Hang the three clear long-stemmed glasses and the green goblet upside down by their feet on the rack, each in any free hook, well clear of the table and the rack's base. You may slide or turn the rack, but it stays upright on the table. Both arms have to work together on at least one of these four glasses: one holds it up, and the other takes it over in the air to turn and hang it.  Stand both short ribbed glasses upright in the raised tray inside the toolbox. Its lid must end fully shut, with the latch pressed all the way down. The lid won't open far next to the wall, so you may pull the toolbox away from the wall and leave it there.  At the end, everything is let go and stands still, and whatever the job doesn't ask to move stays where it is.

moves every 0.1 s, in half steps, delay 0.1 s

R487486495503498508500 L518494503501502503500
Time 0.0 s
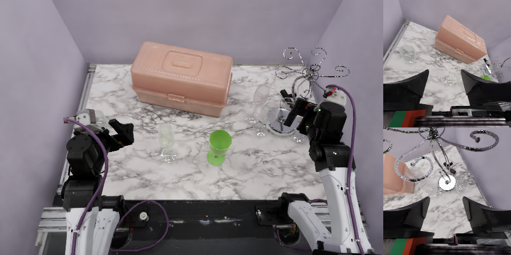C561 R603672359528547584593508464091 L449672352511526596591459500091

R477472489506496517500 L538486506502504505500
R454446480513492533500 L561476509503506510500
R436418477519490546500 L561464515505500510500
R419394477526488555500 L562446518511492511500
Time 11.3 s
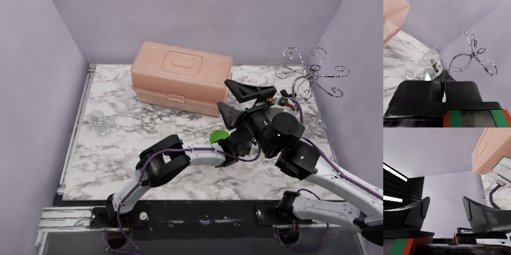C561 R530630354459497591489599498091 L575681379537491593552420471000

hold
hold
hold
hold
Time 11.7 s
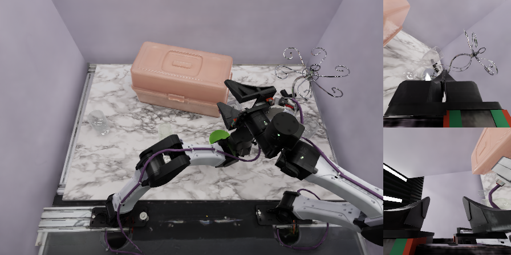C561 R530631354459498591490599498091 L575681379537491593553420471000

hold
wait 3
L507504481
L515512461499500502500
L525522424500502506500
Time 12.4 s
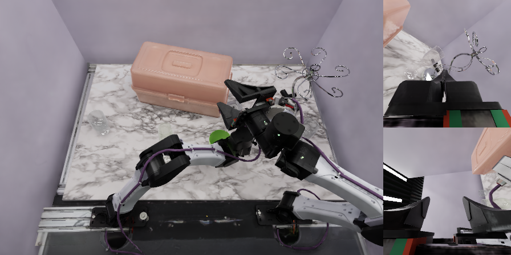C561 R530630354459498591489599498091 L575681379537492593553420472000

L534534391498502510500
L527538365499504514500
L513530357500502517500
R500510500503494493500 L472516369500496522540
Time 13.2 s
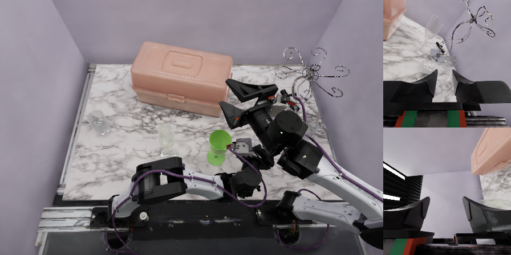C561 R532631355456498590495600500091 L573691343542502591569434469048

R496580483508456435500 L361460454501490530535
R493586480507452432500 L358484468501490537514
R492586476507448432500 L357498476501490541508
R497582475508446435500 L354504484502490544500
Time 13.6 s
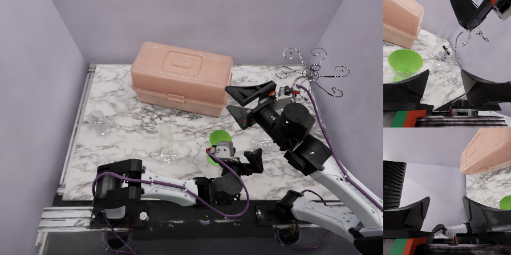C561 R534639356445509583521598504091 L552681336539505592576442471090

R501576475510444435500 L352510489502490544500
R505574476510444437500 L351518495501490546500
R508576475510442437500 L352526500501490548500
R513576477509442439500 L352538504502490550500
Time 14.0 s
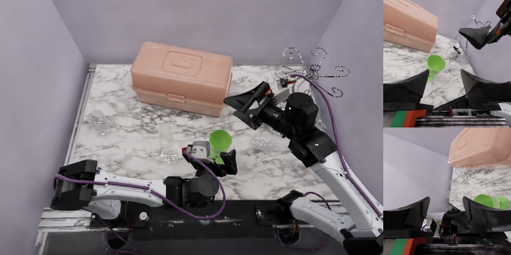C561 R537649355434525571547587513091 L530679335535511593585455473090

R518578477511440440500 L351548508501490552500
R524578477510440442500 L352558515503490553500
R528578479509440443500 L353562520502490555500
R534576479509440443500 L357570525504488555500
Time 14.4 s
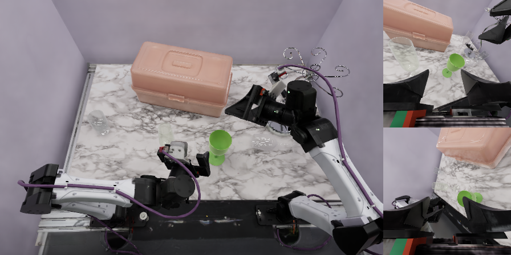C561 R541658355429542556565571528091 L508683335531517594593472475090

R538576480507440445500 L364574528502488555500
R542578480507440445500 L390570523503492548500
R545578479506440446500 L414562518500494543500
R549580479503440448500 L451542509501500530500
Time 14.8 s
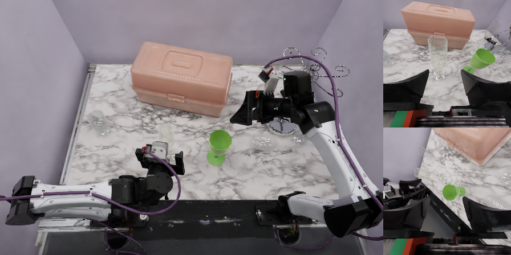C561 R548668356431560541572551547091 L487691340521520596598491481090

R553576480503440448500 L477526504498500521500
R556574483503440449500 L495520502499502514500
R561576487503442448500 L497514501498500510500
R566576490502442447500 L499512502499500508500
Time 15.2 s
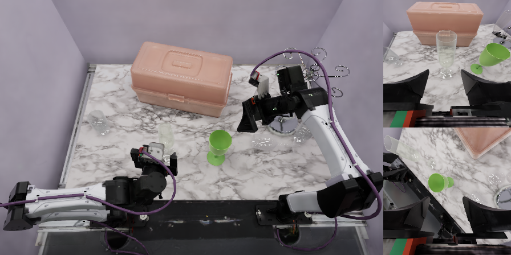C561 R555677356439575526568532566091 L482694340519521596598499481090

R570576491502444447500 L499512502
R573574494500444446500 L499512502
R575574495500444446500 L499508502
R578572498500444446500 L500504500
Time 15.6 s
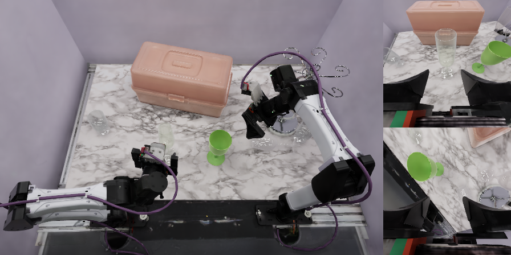C561 R563687357454588514555515582091 L482695341519522596598502481090

R580570499498444445500
R580570499498444445500
R581574495493444446500
R582578494491444445500
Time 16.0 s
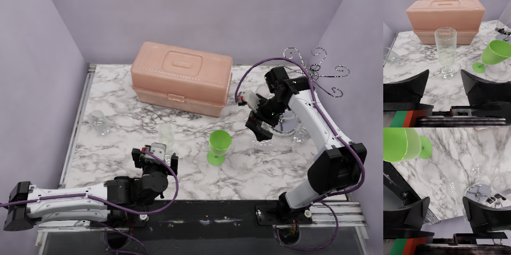C561 R574695360474596509536500593091 L482695341518522596598502481090

R582582494490446444500
R571572495491452451500
R561562498492458460500
R540542496491470473500
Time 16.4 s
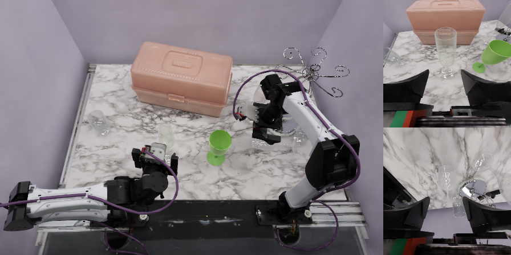C561 R584704361496600505514496599091 L482695341518522596598502481090

R525530491492480482500
R515524484489488489500
R508522480490492494500
R508522475487494495500
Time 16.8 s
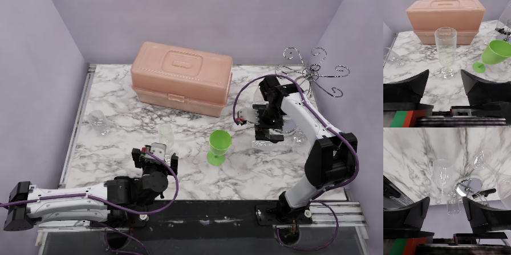C561 R587706364503600507505493600091 L482695341518522596598502481090

R506522474487496495500
R505520476489496496500
R503512482491498496500
R501506487494498500500
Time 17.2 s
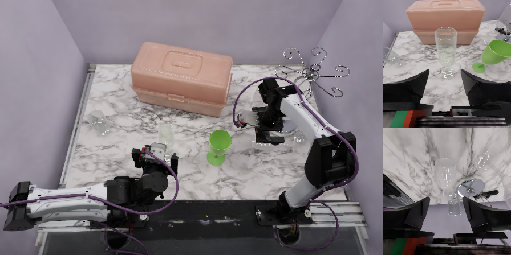C561 R588708362505600504503496600091 L482695341518522596598502481090

R498502493
R500500494
R500500496
R500500496
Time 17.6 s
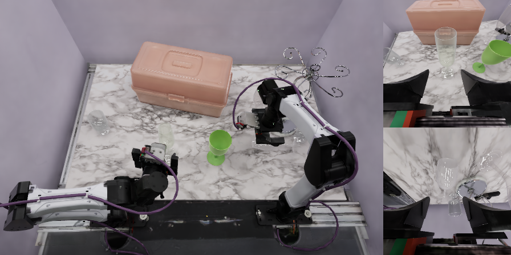C561 R588709361506600502502498600091 L482695341518522596598502481090

hold
hold
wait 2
R497516503500508500500 L506506513
R493530506500518500500 L511512526
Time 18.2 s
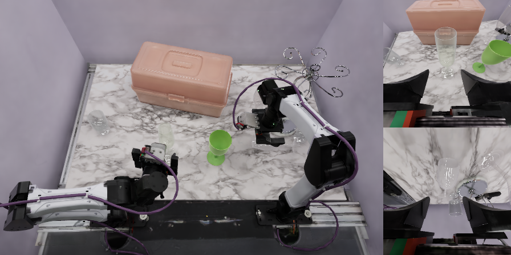C561 R588709361506600502502498600091 L482695341518522596598502481090

R492550510500522500500 L517516543
R489562517504526501500 L525512551
R491564518507520503500 L532500551501508492500
R490556520510514502500 L534492545502512490500
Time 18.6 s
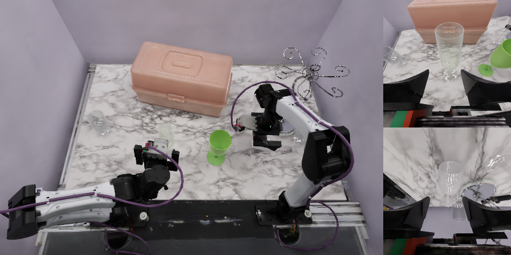C561 R588716360507600497509503600091 L481700347512524596599506486090

R491546522512510503500 L534486539504512489500
R491530524512508503500 L529486524504512491500
R491526524510506502500 L527486519506512491500
R492522520510504502500 L521484517506510491500
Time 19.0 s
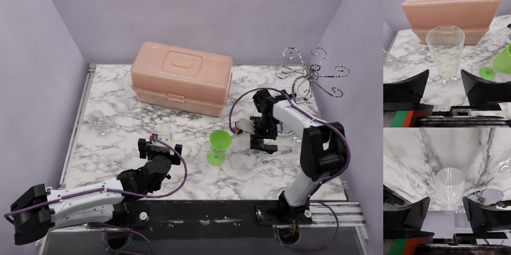C561 R588723360507600497513502599091 L483702352514526596599505484090

R493524517508504501500 L516486519505508493500
R495520513507504503500 L515488517504506495500
R494518515507504503500 L516488515505508493500
R493518517507504503500 L515488517505506493500
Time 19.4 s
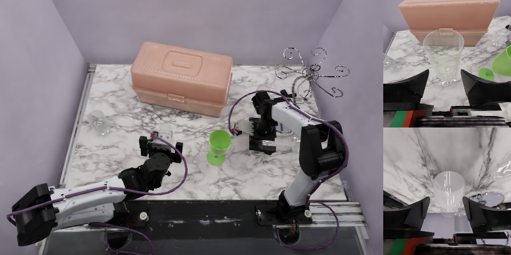C561 R588726360506600498513501599091 L484702354515525596599505483090

R494520515506504502500 L514486518505506493500
R495518513506504502500 L513486516505506493500
R495512513506504502500 L513484511505506493500
R495506513506502500500 L514482508505506493500
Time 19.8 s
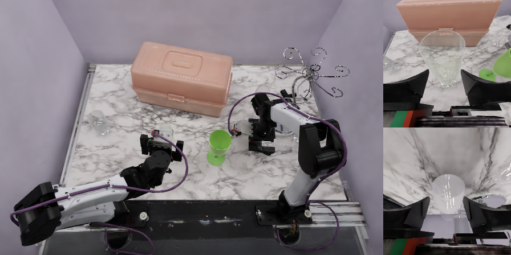C561 R588729360506600498513501599091 L485703356515526596598505483090

R495502513506502500500 L513482505505506493500
R496502511506504502500 L511484504504506495500
R496502511506504502491 L511482504505506493480
R496502509504502501491 L509484506504504495480
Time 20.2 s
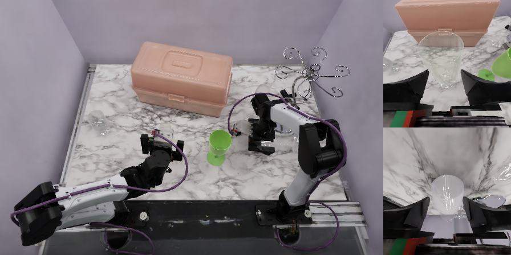C561 R588729361506600499514500599090 L485702356516525595598504482088

R497502507502502501493 L507486505504502495485
L504490501
L502492501
R499496502 L500496500
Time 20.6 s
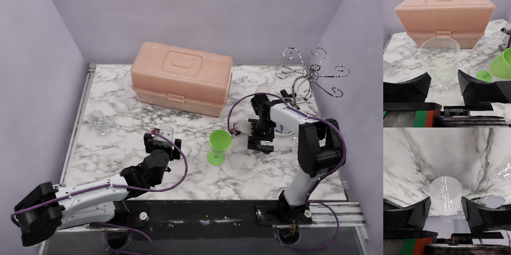C561 R587730362506600500515499599082 L486701357518523596598503481071

R499496502
R499496502502500501460 L500498500500500500460
R499496502502500501460 L500498500500500500460
R499496502502500501460 L500498500500500500460
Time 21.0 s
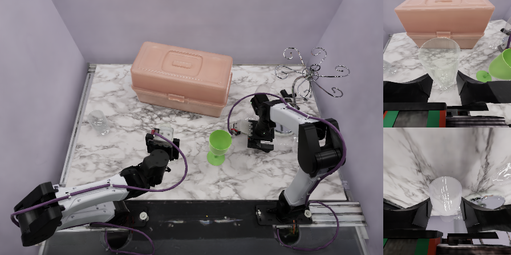C561 R587730362506600500515499599069 L486701357518523596598502481059

R499496502502500501460 L500498500500500500460
R499496502502500501460 L500498500500500500460
R499496502502500501460 L500498500500500500460
R499496502
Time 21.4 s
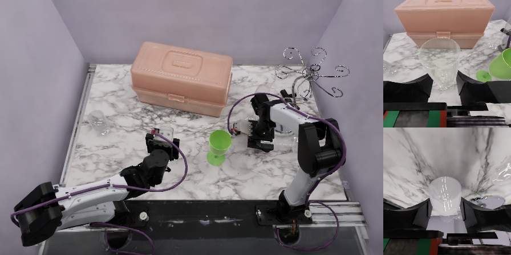C561 R587730362506600500515499599068 L486701357518523596598503481059

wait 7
R500476496
R501454492
R503436486509504504490
R505424483516508508490
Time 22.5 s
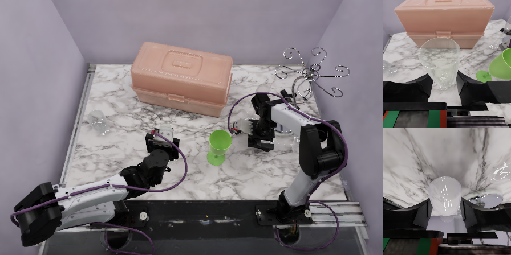C561 R587727362504600502515497599068 L486701357518523596598503481059

R505426481526514517490
R507438477528520522490
R509454471527522525490
R508462480528524526490
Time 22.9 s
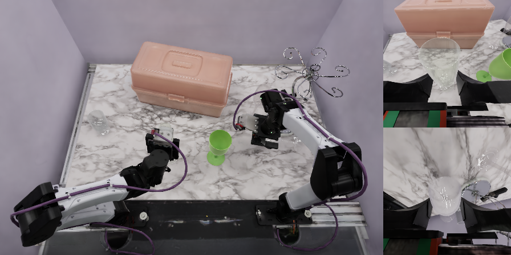C561 R586715359495598518521484596068 L486701357518523596598503481059

R503462493531524530490
R499460502533524530490
R498460510534524533490
R499462514536524534490
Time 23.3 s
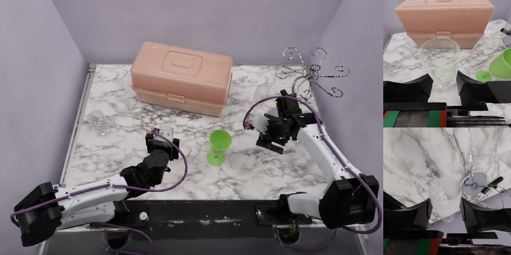C561 R587708355485593534535472590068 L486701357518523596598503481059

R497462518536522535490
R498460523535522537490
R495460528537522538490
R496460533536522540490
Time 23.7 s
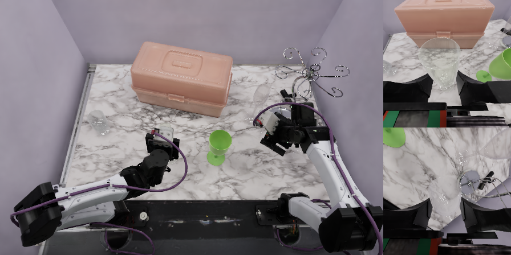C561 R587702354476582551550465579068 L486701357518523596598503481059

R495462535538520541490
R495458539538520541490
R497460542539518543490
R498458544539518543490
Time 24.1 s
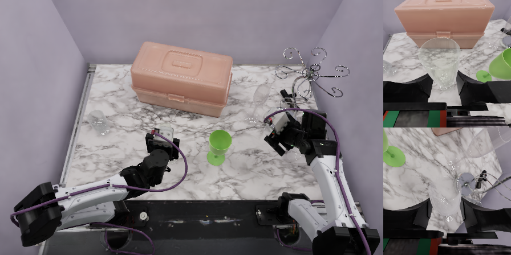C561 R587698355470569566566465567068 L486701357518523595598503481059

R501460548538518545490
R502460550540518546490
R504462551540516546490
R508462550540516546490
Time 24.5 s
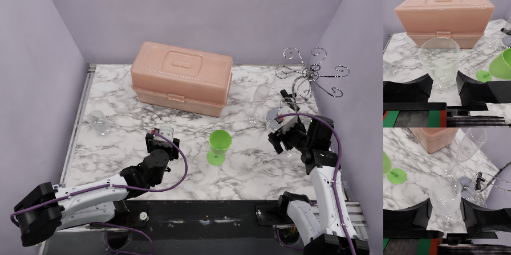C561 R587697358466552578579472554068 L486701357518523595598503481059

R512462552540514546490
R514462551542514547490
R516466547541512544490
R517468545540512541490
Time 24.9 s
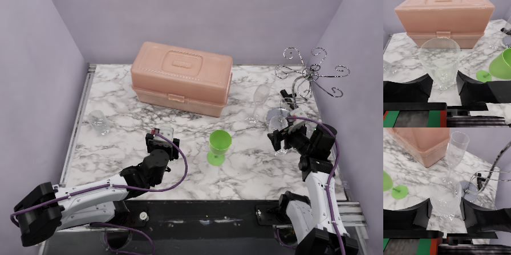C561 R589698362464535587590486542068 L486701357518523595598503481059

R518468541537510536490
R521472538534508533490
R520478531532506523490
R518480526531504514490
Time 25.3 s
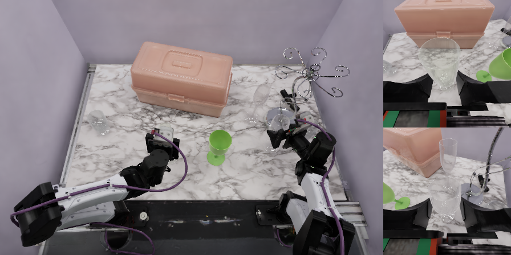C561 R590701366465520591593502536068 L486701357518523596598503481059

R512484520528502505490
R509484516527502498490
R509478514524502494490
R510484513519504495490
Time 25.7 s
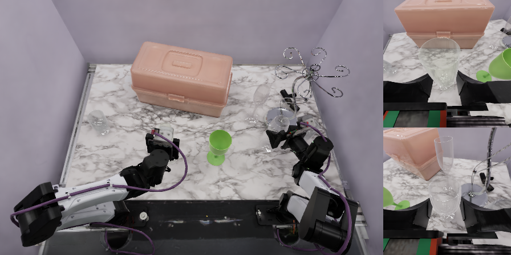C561 R591704367464514592593507535068 L486701357518523596598503481059

R511490511515504495490
R510494508513502494490
R510498506510504495490
R510500506510504495490
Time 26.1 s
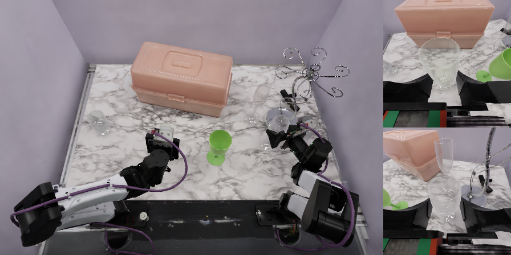C561 R591705368465511593593505535068 L486701357518523596598503481059

R509506506510504497490
R509510506508504497490
R507510503505504498490
R508510501
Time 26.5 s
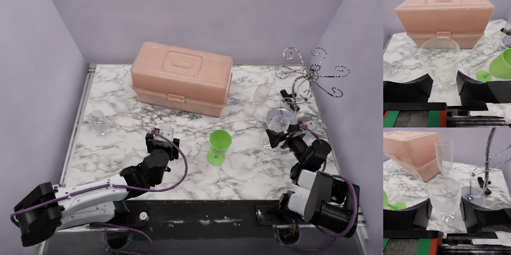C561 R591705369464508593593502535068 L486701357518523596598503481059

R509510499
R510510502
R508510501
R508510501
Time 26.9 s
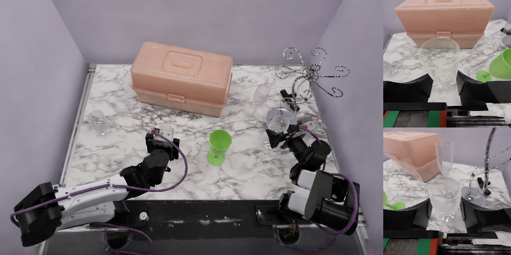C561 R591705369464507593593502535068 L486701357518523596598503481059

R506510500
R506508500
R506508500
R504508500
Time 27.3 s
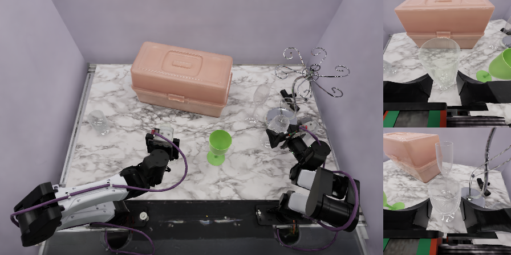C561 R591705369465506593593501535068 L486701357518523596598503481059

R504508500
R504508500
R503508499
R503508499
R503508499
R503508499
R503508499
R503508499
R501508498
R501508498
R501508498497500501523 L500478500
R501508498497500501523 L500456500
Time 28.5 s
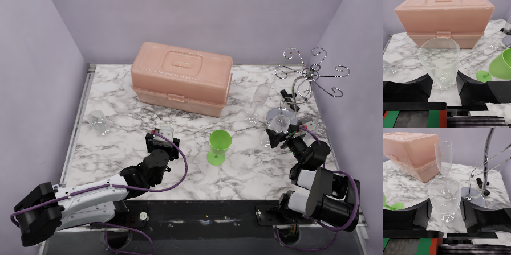C561 R591705369465506594594501535069 L486701357518523596598503481059

R501508498497500501522 L498442499500500485490
R497484503505496498500 L492444499498500471490
R497468507513496494500 L488462497497500458490
R497466507513496494500 L492474499494500450490
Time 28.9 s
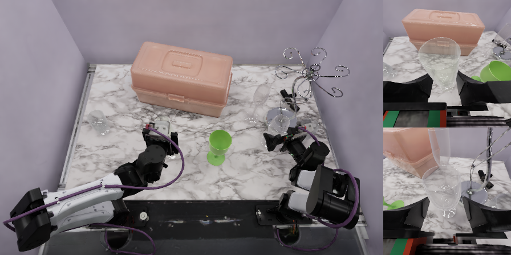C561 R592710368468512594595506532090 L486689358519518597598493482059

R497468507513496494500 L500476500493502441490
R497472507510496495500 L504476500493504437490
R504470489510496497500 L506474502494506433490
R512466470508496497500 L507472505495506431490
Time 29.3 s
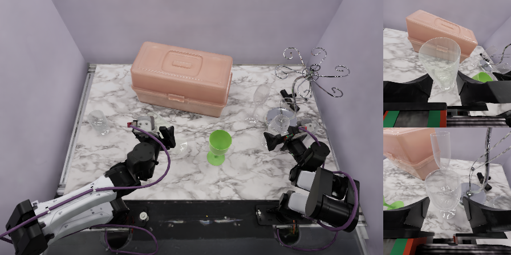C561 R592708368467510594594504533090 L485683359520512597593467485059

R518466449 L509470506497508430490
R516480433497496503500 L512468509498508428490
R505490433486494514500 L513466510499510426490
R496496438477492525500 L513468510500510425490
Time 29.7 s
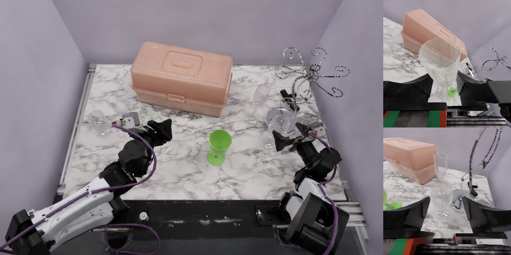C561 R598696362470500595595492530090 L484676361521506598579440487059

R476468456471492542500 L513468511500510425490
R469430470470492555500 L515468512500510423490
R453408482468496565500 L514472514500510425490
R445408487464500570500 L515474517500510425490
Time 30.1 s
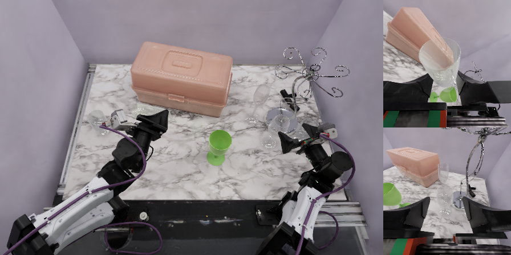C561 R597683356468498595595498532090 L484667364521497598554417486059

R433418491460502575500 L517476517500510425490
R431422496456508573500 L516476519500510425490
R435434502456512569500 L517470517500510425490
R441444507456518562500 L517466517500510423490
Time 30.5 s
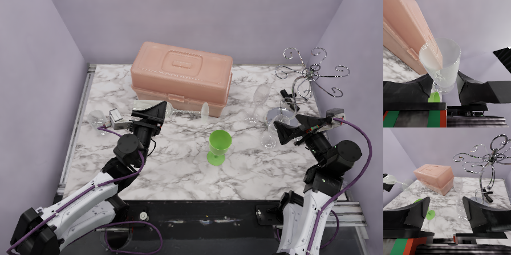C561 R583662353461497592589524539090 L485663368519491598525404487059

R450458513457522556500 L519452516504508420490
R458466520455524549500 L521444517504506420490
R460472525457526543500 L528434515504506418490
R461472528459528540500 L532426511506504419490
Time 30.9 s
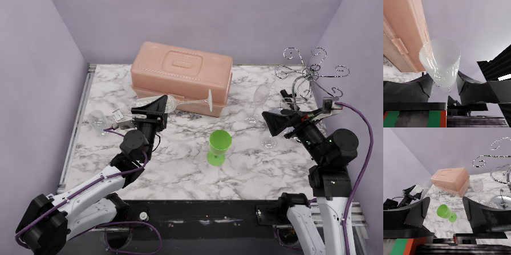C561 R568648351458499591579549537090 L488660372516488598495401489059

R451468526461528539500 L535430503507506428490
R443460525462528537500 L531442497505504438490
R428454525461528539500 L517460496505502455490
R419454526461528539500 L507474494504502469490
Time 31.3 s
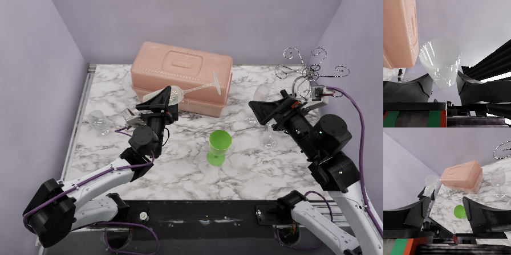C561 R554639351457506590568567529090 L493651374512482598466407487059

R413460524459526540500 L501486496503502482490
R410466523459526538500 L502490494503504488490
R426476518463524533500 L507492494502504490490
R441486513469520529500 L507494494501504492490
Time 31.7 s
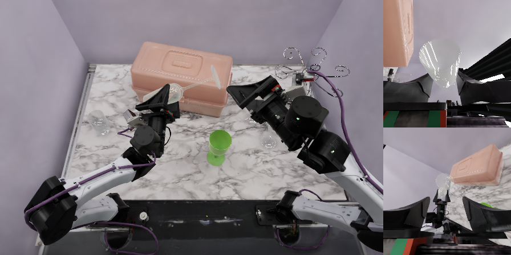C561 R536628353457513589555582514090 L492648374509481598459410486059

R476504512478518517500 L509494495500504494490
R500508506486516509500 L508498497
R511506504491512505500 L504498500
R507506503495510502500
